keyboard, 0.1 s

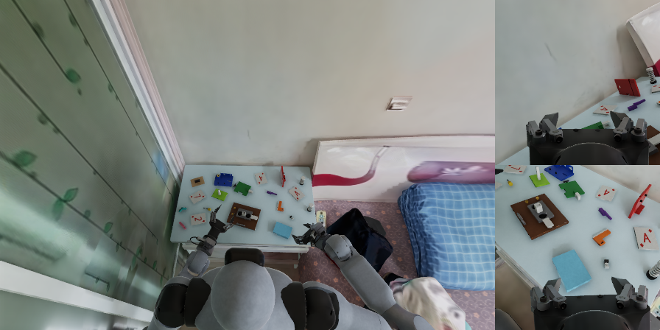R 229 1264 470, -36 76 54, 78 -8 63, 79. L -121 1232 568, 41 13 90, 83 36 -43, 79. Camera 1396, -1 83 56, 100 2 0

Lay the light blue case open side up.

R> a8 f7 w9 k1 q4 l1 x1 L> d13 r1 w4 i2 e2 j3 x1
